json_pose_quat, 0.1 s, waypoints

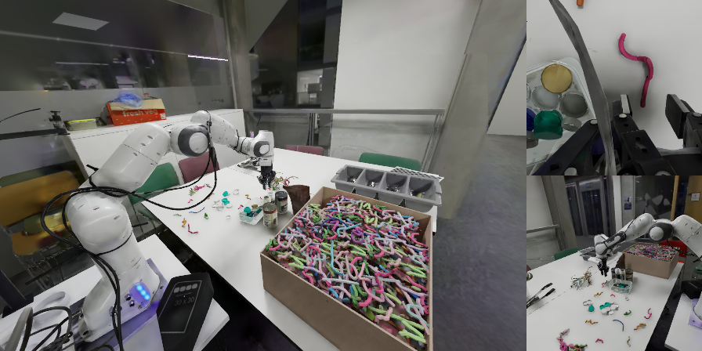R 748 32 105, -4 1 -100, 99 -14 -4, 36. Camera 6 -647 641, 66 63 -41, 66 -74 -7
{"arm": {"position": [0.748, 0.032, 0.105], "rotation": [0.017, -0.756, -0.655, 0.009], "gripper": 0.036}}

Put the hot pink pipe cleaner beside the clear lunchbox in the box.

{"arm": {"position": [0.764, 0.034, 0.072], "rotation": [0.001, -0.767, -0.641, 0.004]}}
